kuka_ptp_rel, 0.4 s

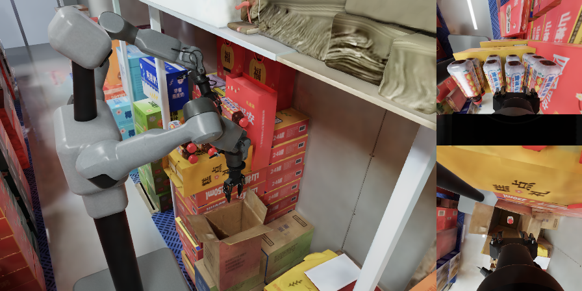R joints 59 64 -116 92 50 -20 -50, 492 -160 477, 0 0 -100, 96 29 0, 62. L joints 93 66 -52 -91 94 -9 -51, 531 109 721, 16 -40 -90, 99 8 14, 58. Camera -7 -1054 1428, 36 75 -55, 90 -43 0

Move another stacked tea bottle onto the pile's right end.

L: PTP_REL {A1 2.53, A2 0.04, A3 0.21, A4 -0.11, A5 0.50, A6 1.04, A7 2.42}
L: GRIP(37.8)
